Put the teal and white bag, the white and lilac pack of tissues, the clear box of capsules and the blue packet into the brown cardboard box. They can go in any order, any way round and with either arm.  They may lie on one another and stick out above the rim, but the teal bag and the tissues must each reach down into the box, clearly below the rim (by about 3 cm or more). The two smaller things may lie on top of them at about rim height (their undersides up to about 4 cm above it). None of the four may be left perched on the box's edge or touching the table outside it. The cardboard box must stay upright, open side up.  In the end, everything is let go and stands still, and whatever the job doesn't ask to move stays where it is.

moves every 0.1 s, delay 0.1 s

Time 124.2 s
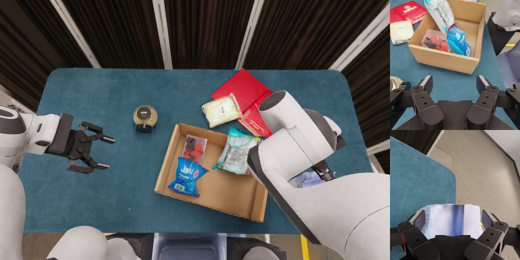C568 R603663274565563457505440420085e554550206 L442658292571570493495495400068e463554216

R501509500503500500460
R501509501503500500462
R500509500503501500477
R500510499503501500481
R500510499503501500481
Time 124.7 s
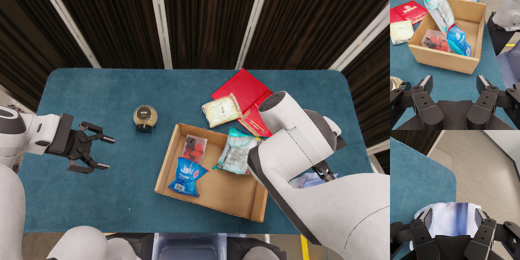C568 R603663274565563457504441420063e553550206 L442658292571570493495495400068e463554216

R500510499503500501482
R500510499
R499510499
R499510499
R499510499
R499510499
R499510499
R499510499
R499510499
R498510498502500500490
R497509498
R494508498503500498490
R492507497503500497490
R489506497503500496490
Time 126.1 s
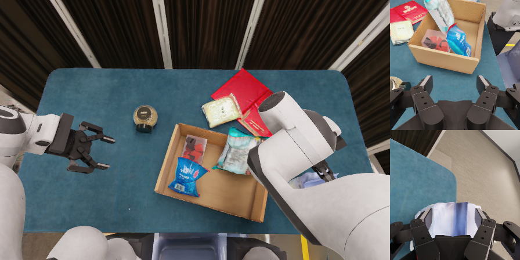C568 R603663274566562458503441419063e553550206 L442658292571570493495495400068e463554216

R487505496502500495490
R487504496502500495490
R487502496502500496490
R489499496502500497490
R491497497
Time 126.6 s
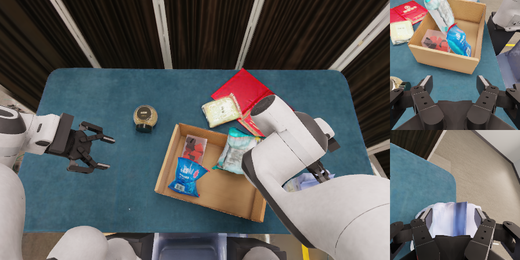C568 R601663274569560459501443418062e553550206 L442658292571570493495495400068e463554216

R492494497
R492490497
R493487497
R493485497
R493486496
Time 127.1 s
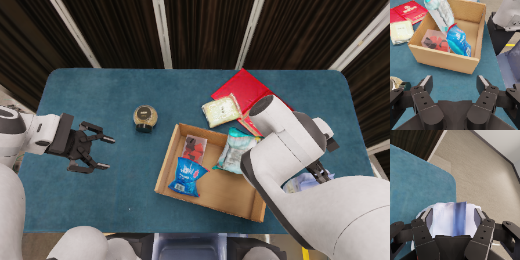C568 R601662274569560460500443417060e552550205 L442658292571570493495495400068e463554216

R493488495500500499485
R493489495499500499487
R493491494499500499488
R493491494499500499489
R493492494499500499490
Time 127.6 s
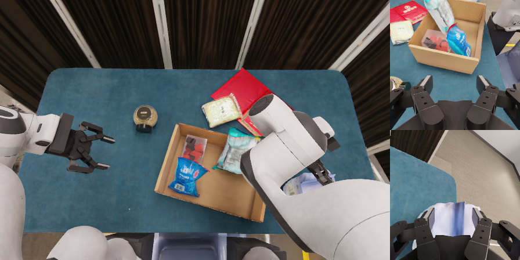C568 R601661274570559460500444417055e552550204 L442658292571570493495495400068e463554216

R493492495
R494495496500501501493
R495501496
R499505497
R501504498
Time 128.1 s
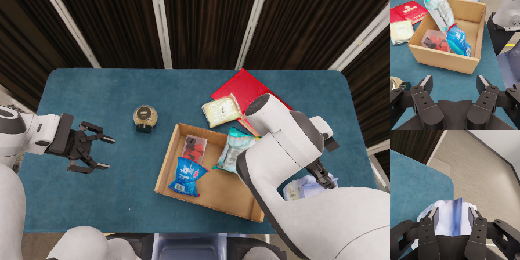C568 R599658273571558460499444417045e551550202 L442658292571570493495495400068e463554216

R501503499
R501503500
R501503500
R502502500
R502502501
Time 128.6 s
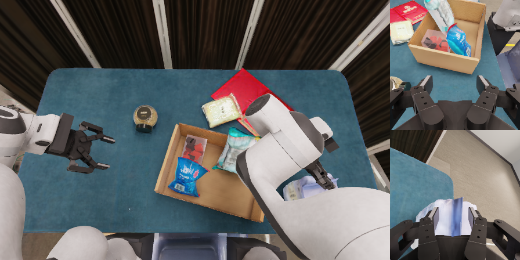C568 R599658273570559459499443418045e551550202 L442658292571570493495495400068e463554216

R502502501
R501502501
R501502501
R500502501
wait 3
R500501501500500500540
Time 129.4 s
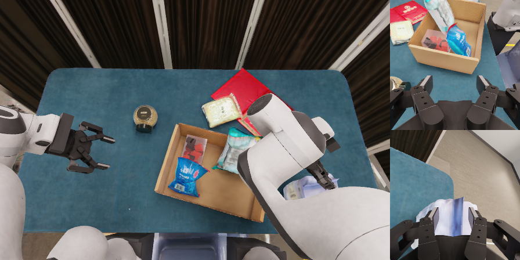C568 R599658273570559459500444417045e551550202 L442658292571570493495495400068e463554216

R500501501500500500540
R500501500500500499538
R500498501499500499525
R500497502500500499513
R500496503
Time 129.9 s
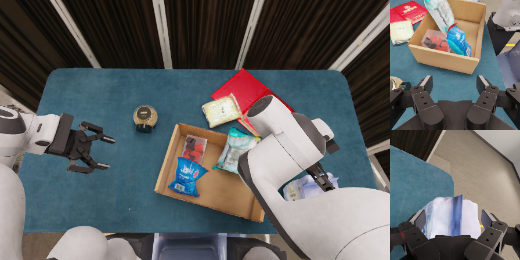C568 R599660272569560459500444417085e551550202 L442658292571570493495495400068e463554216

R500496503
R500496503
R500496503
R500497502
R500498501
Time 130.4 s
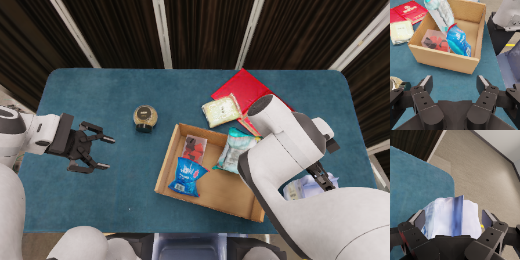C568 R599659273569560460500444417085e551550202 L442658292571570493495495400068e463554216

hold
hold
hold
hold
R505503499499502501500
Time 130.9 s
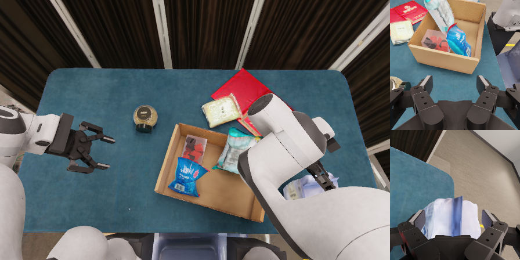C568 R599659273569560459500444417085e551550202 L442658292571570493495495400068e463554216

R510507498499504503500
R514511496500505505500
R517516495500507507500
R515519495500505507500
R511521495500504506500
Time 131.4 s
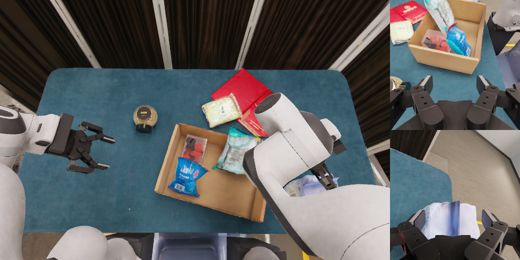C568 R603660271565561455496444418085e552550203 L442658292571570493495495400068e463554216

R507521495500502505500
R504521494500500504500
R503518496501499503500
R503514497
R503511497
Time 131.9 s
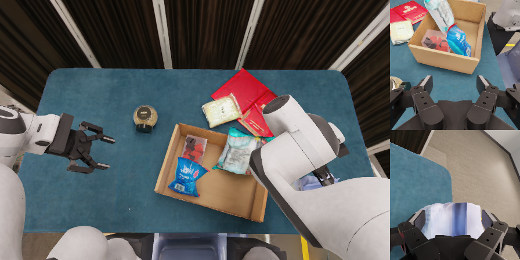C568 R604664269563562453497442418085e553550205 L442658292571570493495495400068e463554216

R504509498
R504508498501500502460
R504507498501500501460
R503504499501500501463
R503506498500500501472
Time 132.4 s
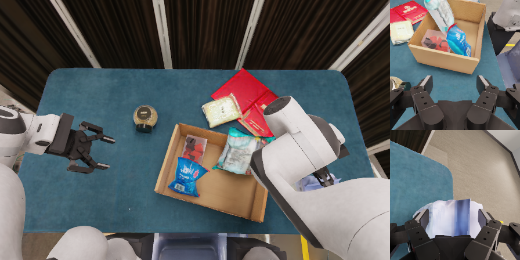C568 R604665269562563454497443418073e553550205 L442658292571570493495495400068e463554216

R502506498500500501472
R502506498500500501472
R502506498
R502506498
R502506498
R502506498
R502506498
R502506498
R502506498
R502506498
R502506498
R502506498
R502506498
R502506498
R502506498
R502506498
R502506498
R502506498
R502506498
R502506498
R502506498
R502506498
R502506498
R502504499
R502502500500501500490
R501501500501501499490
R500499501501502498490
R496498501501502497490
R493497500501502495490
R490496500501501493490
R486495500501501492490
R485493500500501492490
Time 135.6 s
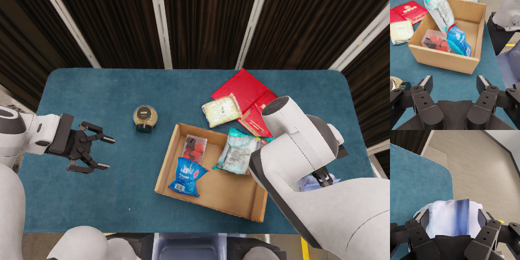C568 R603665269564562454494444417072e553550205 L442658292571570493495495400068e463554216

R485493500500501492490
R488491500500501493490
R490489500500501495490
R492486500500501496490
R493484500500501497490
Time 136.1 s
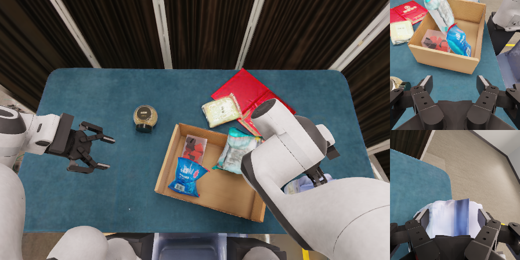C568 R601664269567559454491445417072e552550206 L442658292571570493495495400068e463554216

R494481501
R494478501
R493479501
R493481500
R493483499
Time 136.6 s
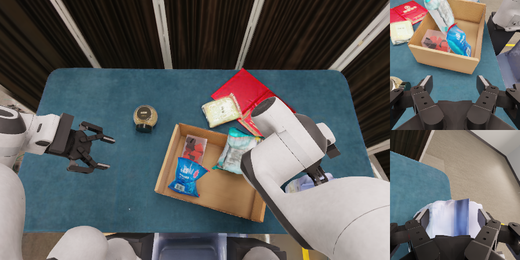C568 R601662270567558454490445417072e552550205 L442658292571570493495495400068e463554216

R493484498
R493484498
R493484498
R493486499
R494490499
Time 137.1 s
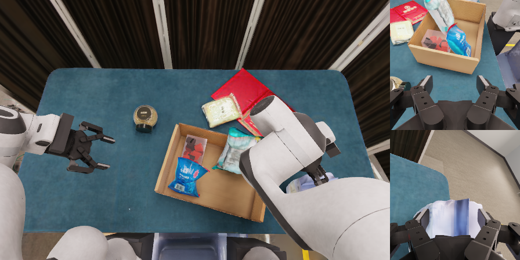C568 R600659270568557454489445417072e552550204 L442658292571570493495495400068e463554216

R497495499
R499499498
R501502498
R502503498
R502503498
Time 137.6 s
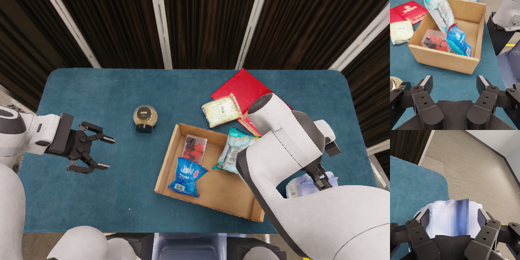C568 R599657270568557454489446417072e551550202 L442658292571570493495495400068e463554216

R502503498
R502503499
R502502500
R501502501
R501502501
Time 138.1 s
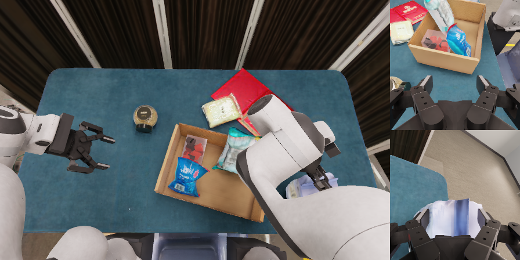C568 R599658269568557454489445417071e551550201 L442658292571570493495495400068e463554216

R501502501
R501492502
R501482502
R500464502
R500448501
R499437501
R497432500
R488437501502501500490
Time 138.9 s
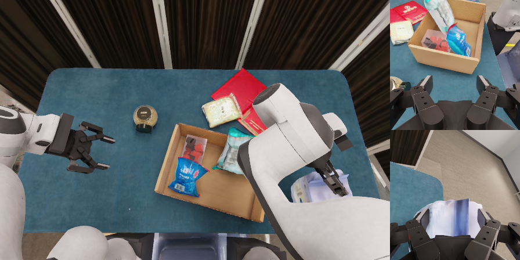C568 R600643270568556453489444418071e549551196 L442658292571570493495495400068e463554216

R478443501502503500490
R463460505501505500490
R450474509500506499490
R441487512500507499490
R438495514500508498490
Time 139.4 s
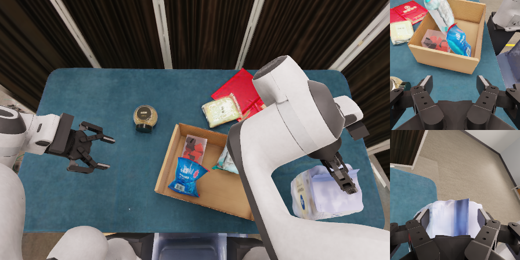C568 R588628269564558450486445417071e546552191 L442658292571570493495495400068e463554216

R438499516499510498490
R439501518499511498490
R439501519499511498490
R439501520499511498490
R438500519498511498490
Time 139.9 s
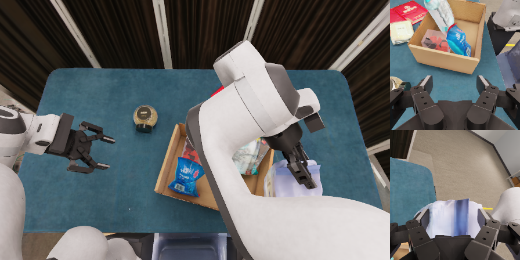C568 R567628272559559444477446419071e546551200 L442658292571570493495495400068e463554216

R437499518498511498490
R438503517498511498490
R440507517499511498490
R454519513498509497490
R468530509498507497490
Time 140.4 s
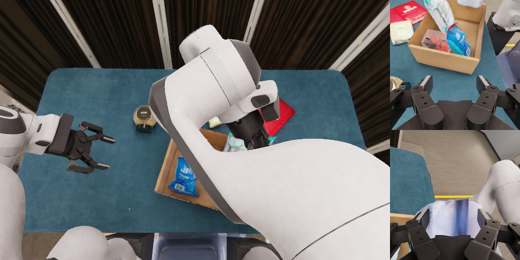C568 R546629276552559439469446422071e549551214 L442658292571570493495495400068e463554216

R482540505498505497490
R491547502498504498490
R494552501500503498490
R496554498
R497552497500502497490
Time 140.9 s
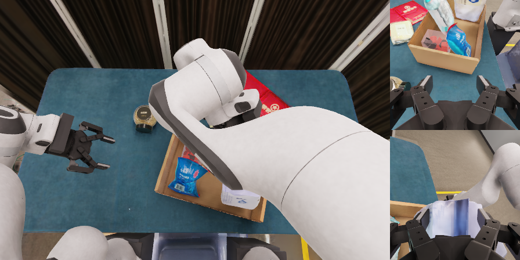C568 R543644277550558435466444424071e552552224 L442658292571570493495495400068e463554216

R498550497500501497490
R498543499501500497490
R498538501501500497490
R499531503501500496490
R500526504501499496490
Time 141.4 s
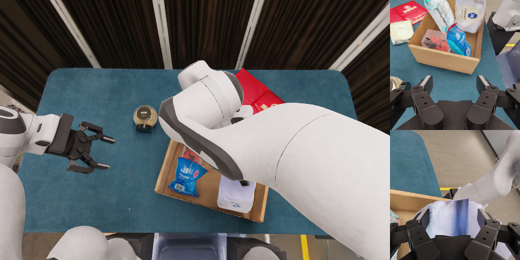C568 R542658275548558434466443425071e554554231 L442658292571570493495495400068e463554216

R503520504502499497490
R506515504503499498490
R510511503503499500490
R514509502503499502490
R515506501503498503490
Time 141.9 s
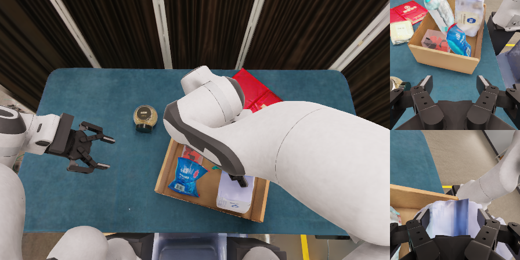C568 R543663276546558434466442426071e554554233 L442658292571570493495495400068e463554216

R515505500504498503490
R512503499504498501490
R509503499504499500490
R506504499504499499490
R505504499503499499490
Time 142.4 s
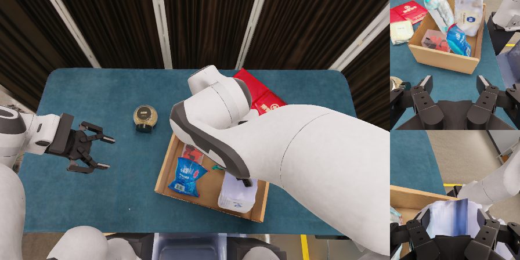C568 R546663276545560434469442425070e554554231 L442658292571570493495495400068e463554216

R505505499
R504505499
R504505499
R504505499
R503505500
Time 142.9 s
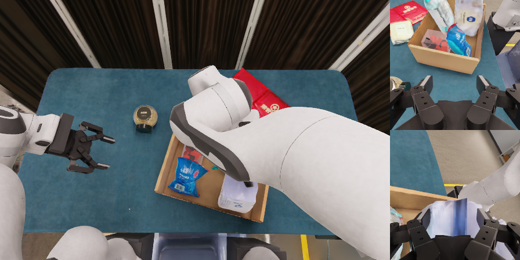C568 R546663276546561435469443424069e554553229 L442658292571570493495495400068e463554216

R503506500
R502506500
R502506501
R502506501
R502504501501500500516
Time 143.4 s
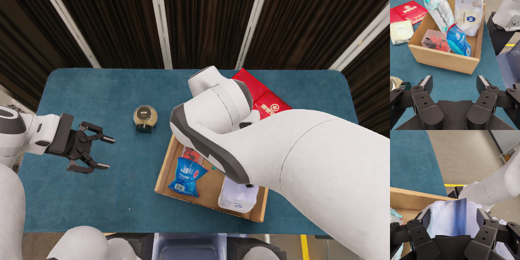C568 R547663275546561436469443424069e554553229 L442658292571570493495495400068e463554216

R502502501501500500516
R502501501501500500516
R501499501500500500509
R501487507
R500478514
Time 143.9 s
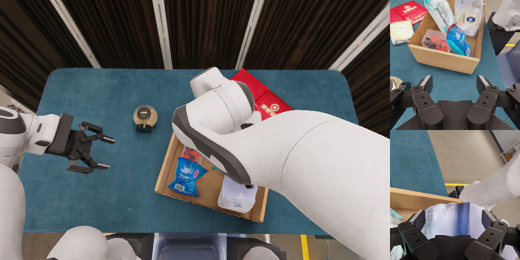C568 R547664275545562436468444424084e554553228 L442658292571570493495495400068e463554216

R502464522
R503452528
R507438527
R511430524
R525437518
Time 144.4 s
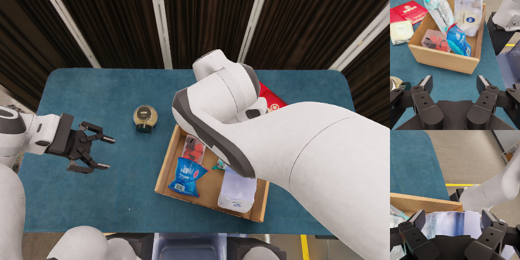C568 R549651283545563436469444423084e554552226 L442658292571570493495495400068e463554216

R539447513
R551462508
R558473505
R551480503
R543485501497500498500
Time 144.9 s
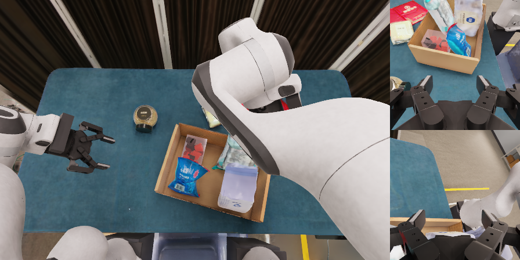C568 R567638287545564437469445422084e554551221 L442658292571570493495495400068e463554216

R525490500
R511492500
R502494500
R500494500
R500494501
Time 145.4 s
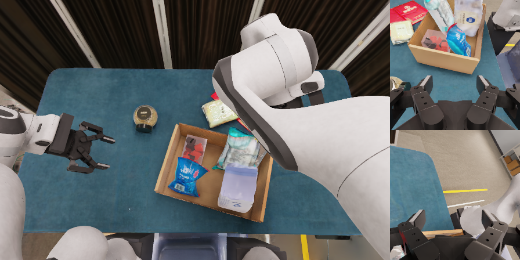C568 R573637287544563436468444423084e555551220 L442658292571570493495495400068e463554216

R500494501
R499494500
R498494500
R499495499
R499496500
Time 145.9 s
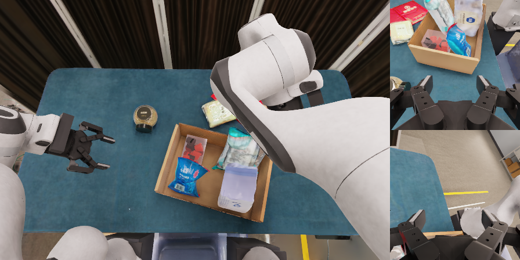C568 R573636287546562437469444423084e555551220 L442658292571570493495495400068e463554216

R500498501
hold
hold
hold
hold
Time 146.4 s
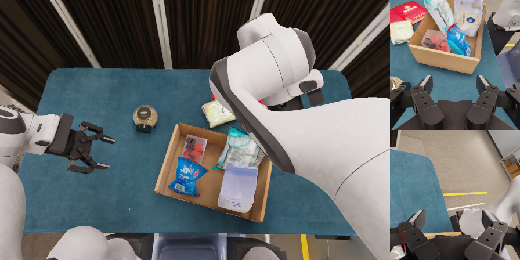C568 R573635287546562436469444423084e555551220 L442658292571570493495495400068e463554216

hold
hold
hold
hold
hold
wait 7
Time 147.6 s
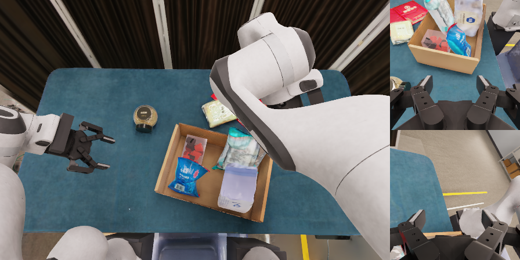C568 R573635287546561436469444424084e555551221 L442658292571570493495495400068e463554216

hold
hold
hold
hold
hold
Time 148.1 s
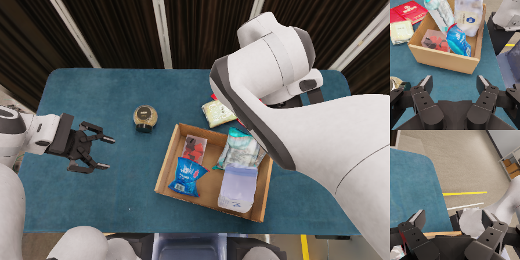C568 R573635287546561436469444424084e555551221 L442658292571570493495495400068e463554216

done
